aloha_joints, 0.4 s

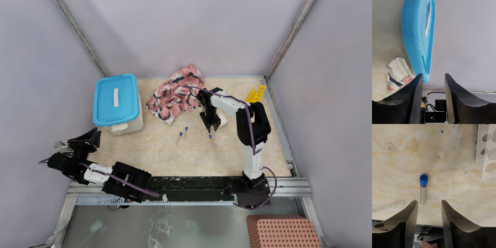R joints 29 117 90 -66 2 8, 296 -145 61, -6 -4 -100, 34 -94 2, 30. L joints 74 47 14 24 71 -81, 216 423 215, 100 5 -7, 7 -1 100, 28. Camera -108 -23 859, 48 3 -87, 0 -100 -3
[1.294, 0.824, 0.237, 0.423, 1.245, -1.413, 0.31, 0.506, 2.046, 1.562, -1.149, 0.033, 0.139, 0.34]

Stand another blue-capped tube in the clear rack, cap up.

[1.294, 0.824, 0.237, 0.423, 1.245, -1.413, 0.32, 0.513, 2.062, 1.575, -1.241, -0.007, 0.155, 0.34]
